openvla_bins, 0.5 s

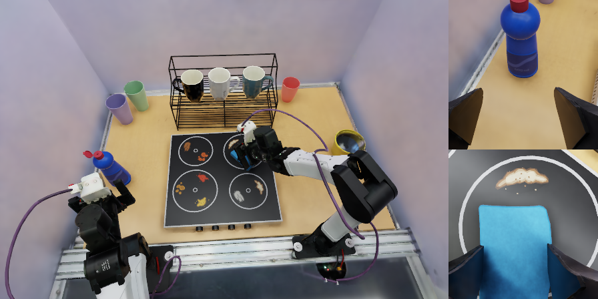R 83 19 942, -50 -17 85, 75 -57 33, 65. L -351 126 724, -42 -62 66, 90 -39 21, 84. Camera 879, -2 -52 -85

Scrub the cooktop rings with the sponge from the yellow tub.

102 155 118 118 121 122 74 128 128 128 128 128 128 255
